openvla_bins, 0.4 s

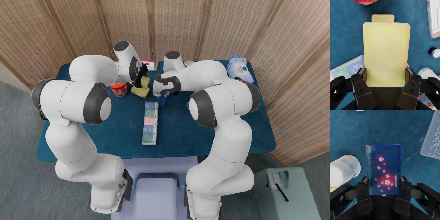R 34 -107 1234, -1 46 89, 75 59 -30, 47. L -128 -169 1191, 20 35 91, 39 -88 25, 63. Camera 1141, 1 -48 -88

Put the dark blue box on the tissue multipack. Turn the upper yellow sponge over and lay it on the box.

100 154 113 128 106 88 90 118 138 112 154 174 135 134
